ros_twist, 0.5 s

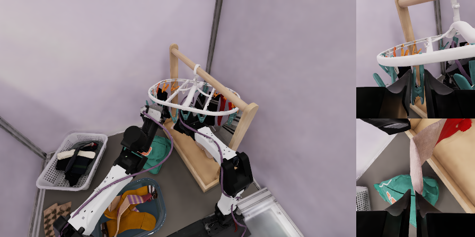R 482 -250 217, 78 -2 -63, -46 -70 -54, 4. L 410 -155 469, 70 -64 32, -61 -77 -20, 17. Camera -59 -41 916, 63 -26 -73, -38 -92 0

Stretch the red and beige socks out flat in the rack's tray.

right_twist: {linear: {x: 0.015, y: 0.021, z: 0.009}, angular: {x: 0.41, y: 0.02, z: -0.32}}
right_gripper: {position: 0.000}
left_twist: {linear: {x: -0.001, y: 0.001, z: 0.003}, angular: {x: -0.01, y: -0.01, z: 0.00}}
left_gripper: {position: 0.012}
